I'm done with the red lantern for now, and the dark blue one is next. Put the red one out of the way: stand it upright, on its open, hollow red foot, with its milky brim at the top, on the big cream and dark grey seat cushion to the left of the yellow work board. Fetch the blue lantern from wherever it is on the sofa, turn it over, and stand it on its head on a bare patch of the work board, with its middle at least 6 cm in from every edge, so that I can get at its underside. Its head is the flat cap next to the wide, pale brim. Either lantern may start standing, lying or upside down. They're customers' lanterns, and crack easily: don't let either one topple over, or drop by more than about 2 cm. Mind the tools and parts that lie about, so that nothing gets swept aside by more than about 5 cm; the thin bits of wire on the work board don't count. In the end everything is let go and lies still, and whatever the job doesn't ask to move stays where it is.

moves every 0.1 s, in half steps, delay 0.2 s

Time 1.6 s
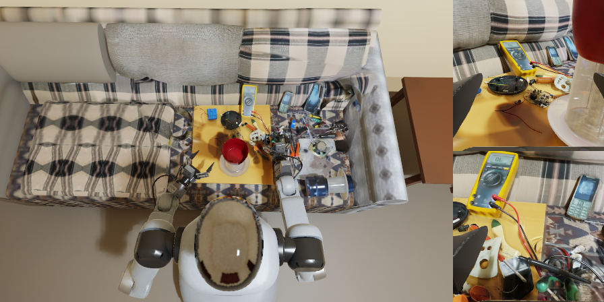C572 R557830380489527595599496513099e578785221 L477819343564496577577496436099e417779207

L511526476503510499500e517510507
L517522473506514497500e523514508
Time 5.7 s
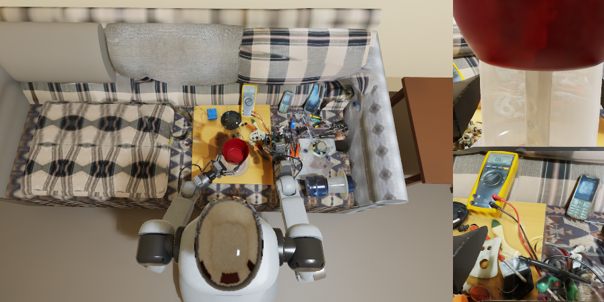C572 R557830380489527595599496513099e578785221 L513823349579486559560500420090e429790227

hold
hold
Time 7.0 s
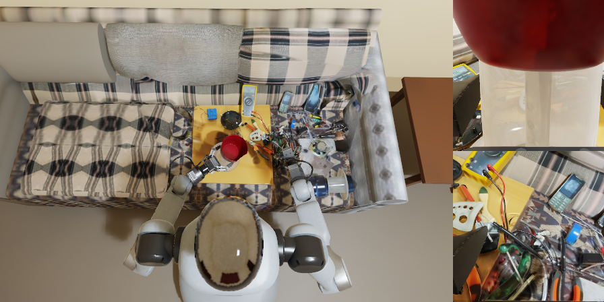C572 R569825367484540590590467530099e600773212 L506815351582504558555523420090e416785225

R533482461496490479500 L470466520514500517490
R539484451493486475500 L464470519513500521490
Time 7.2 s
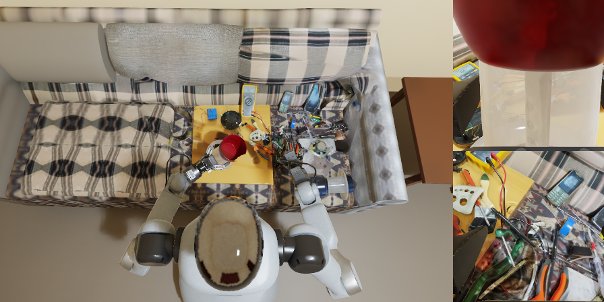C572 R573824362485543589585460534099e605768210 L501813353581509559553532422090e413784225

R541486456494488478500 L462470522513500521490
R540484458497490477500 L468468521514500519490
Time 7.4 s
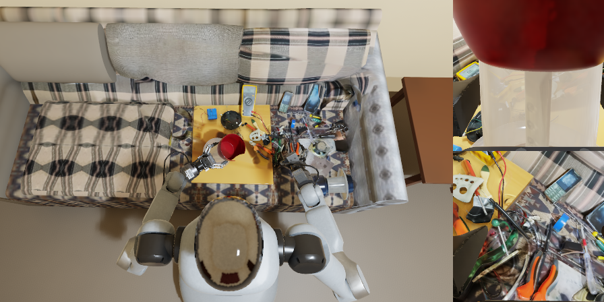C572 R577823357484547587580454539099e610763207 L497812354580514559550539423090e410783226

R543488448496488475500 L465472522513500521490
R541488452494488478500 L464472523512500520490
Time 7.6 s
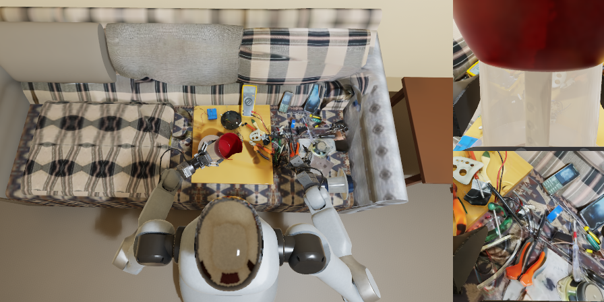C572 R581821353485549586574449543099e615756205 L494811356579518559546546424090e407781227

R541488452494488478500 L464472523514500519490
R543488448495488476500 L463474521515500522490
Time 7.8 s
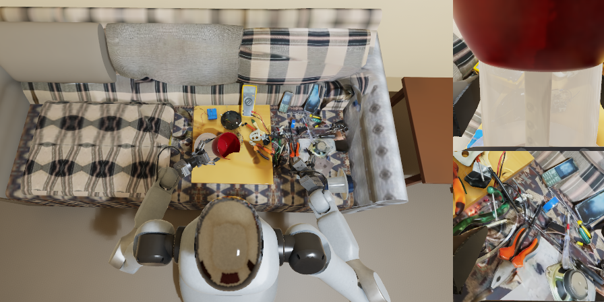C572 R585820348485552584568444547099e619750202 L489810358577523560542552426090e404780228

R540490449495488476500 L463476521513500521490
R542490450495488476500 L464472523513502521490
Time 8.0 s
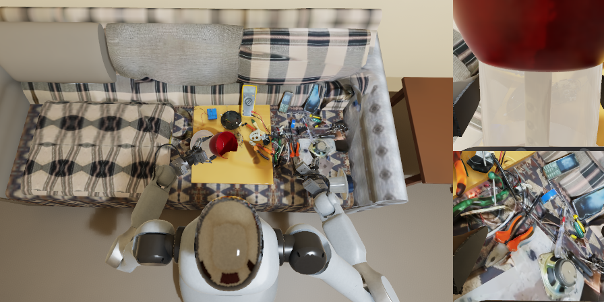C572 R590819343486555582561439551099e622743200 L485810360575527561537558428090e401778228

R544492447495488476500 L461476524513500521490
R544494447494490478500 L461474524513500521490
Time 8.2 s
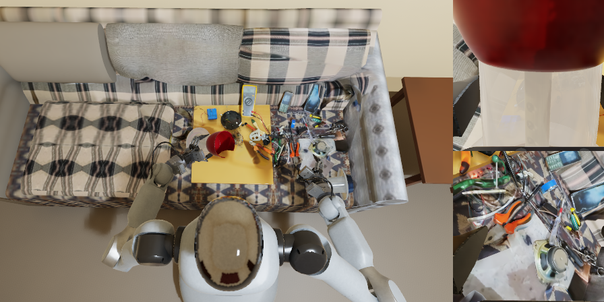C572 R594819338488558581553435554099e624736197 L481809361573531561531564430090e398776229

R544498447494488478500 L463476521512500520490
R546498446495488476500 L460476521513500521490
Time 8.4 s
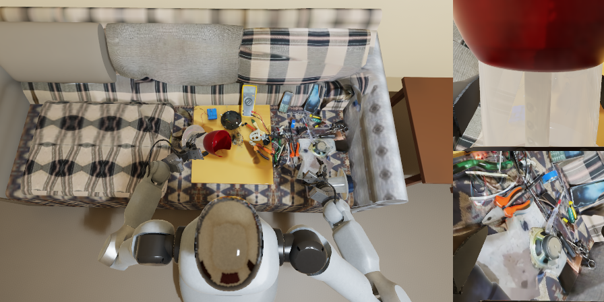C572 R599818332489560579546432558099e625730194 L476809364570535562526569432090e396774231

R547500444494488478500 L463478521513500521490
R546502443494488478500 L462478522513500521490
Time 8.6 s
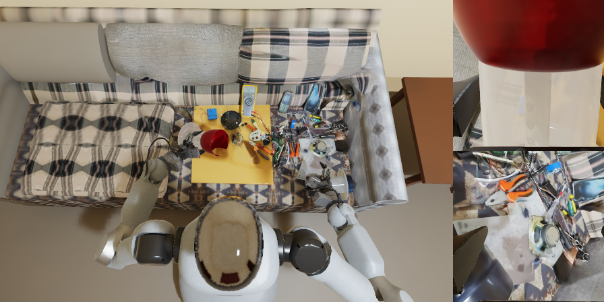C572 R604818327491562578537430561099e624724192 L471808365567539564520573435090e393773231

R548504442495490476500 L462478522513502521490
R548504442494490478500 L461478524513502521490
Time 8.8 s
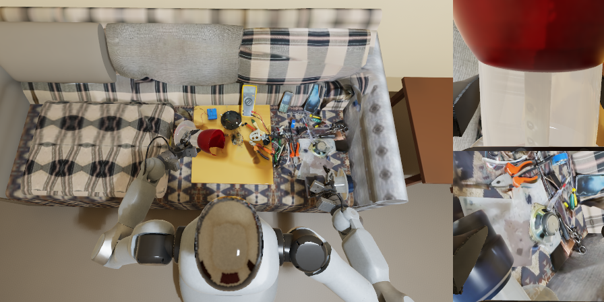C572 R608818321492565576528428564099e624720189 L467808367563542565513577437090e391771232

R548508442494488478500 L461480524513500521490
R550510443495488476500 L462480522513500521490
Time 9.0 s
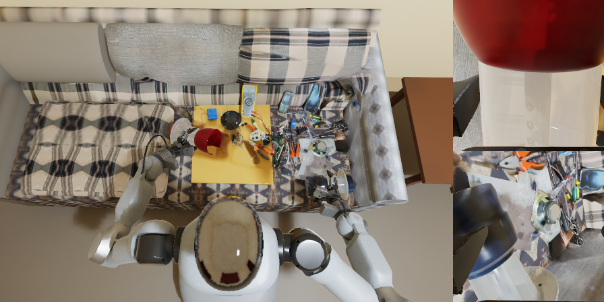C572 R614819314495567574517428567099e622714186 L461807370559546567504581441090e388769233

R549514441494490478500 L462480522513500521490
R548518442494490478500 L459478525514500524490
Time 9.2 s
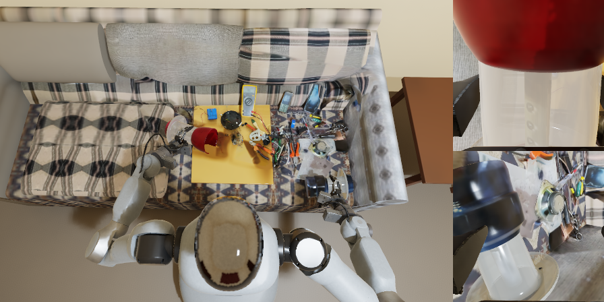C572 R618820310497568573510427568099e621712184 L458807371556548568499582443090e387767234

R549524445493488475500 L456480526515500527490
R540522454494490478500 L463480521513502521490
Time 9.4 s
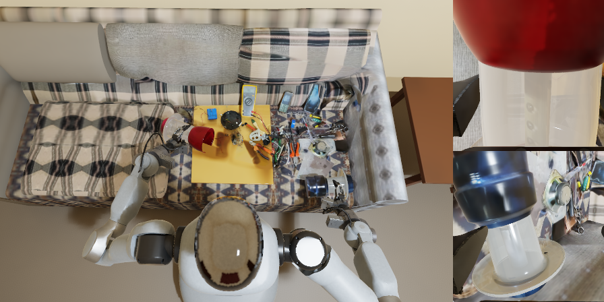C572 R623821304499570572501428570099e620709182 L453807373551550570491584446090e385765234

R531522469494492483500 L459482523512502523490
R528526479495490481500 L446486527516500529490
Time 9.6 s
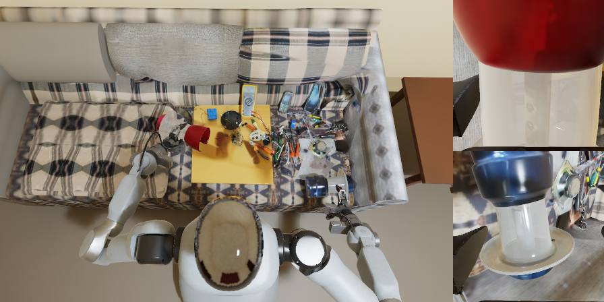C572 R627824299502571570492430571099e620707182 L448806375547552572483585450090e383763235

R515518490497494489500 L438486532518500533490
R504510493 L440490528517500535490
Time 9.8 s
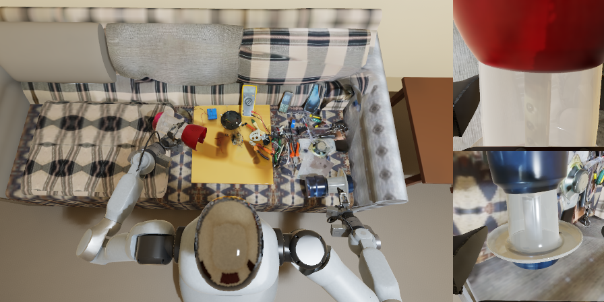C572 R630826297505572569485432572099e620706182 L442805378541553574473585454090e382761236

L439490530515500534490
L440490528516500532490
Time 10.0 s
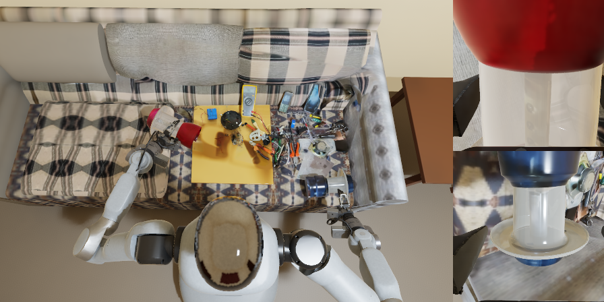C572 R630827296505573569484433572099e621706183 L435805380533554577461583459090e380759237

L438490529518500533490
L440494528517500535490
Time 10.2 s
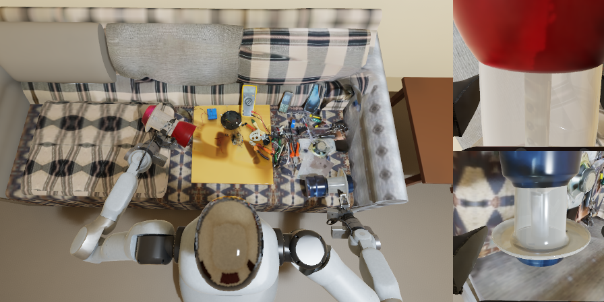C572 R630827296505573569484433572099e621706183 L428805383527554580451579464090e379757237

L441494527515500534490
L443494528516500532490
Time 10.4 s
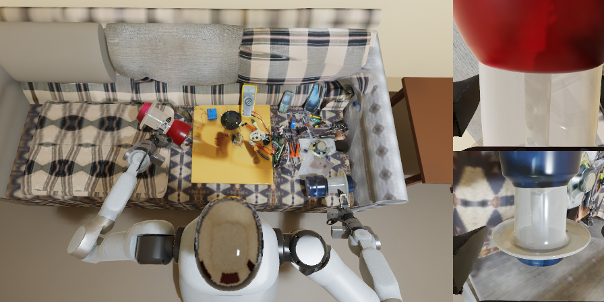C572 R630827296505573569484433572099e621706183 L422806385519552583440574468090e377756238

L440496528517500535490
L441498527515500534490
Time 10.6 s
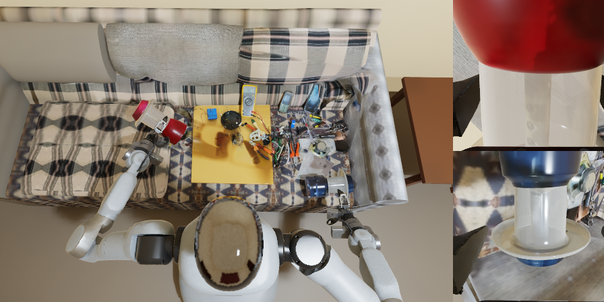C572 R630827296505573569484433572099e621706183 L415806388513549586431567472090e377755238

L441498527516500532490
L441498527518500533490
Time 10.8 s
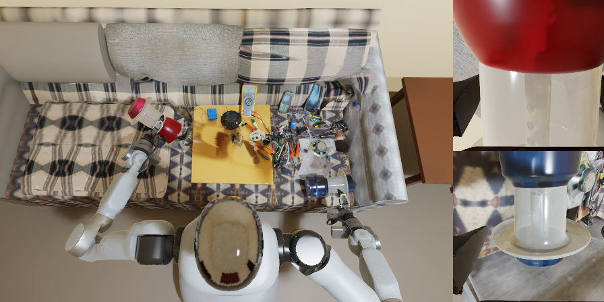C572 R630827296505573569484433572099e621706183 L408806391506545589421556476090e376754239

L443504523515500534490
L446504522515498534490
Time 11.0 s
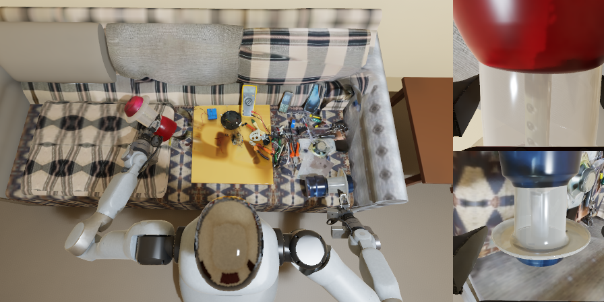C572 R630827296505573569484433572099e621706183 L402807393500540592414547480090e376754240

L448504523517498535490
L451508523516500532490
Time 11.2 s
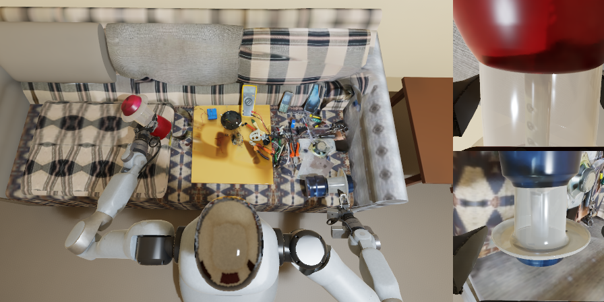C572 R630827296505573569484433572099e621706183 L397808395496536593410539481090e376755241

L452512521516500532490
L454512520515500534490
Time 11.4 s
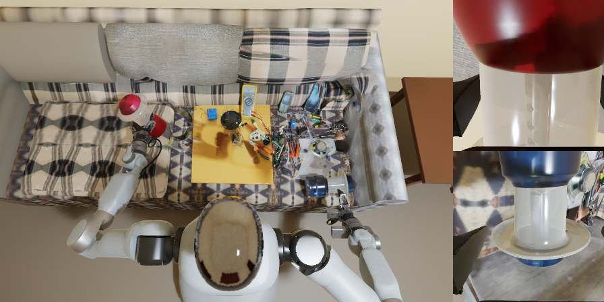C572 R630827296505573569484433572099e621706183 L392809396492530595405528483090e377756243

L475508511510500519490
L478508511509498517490
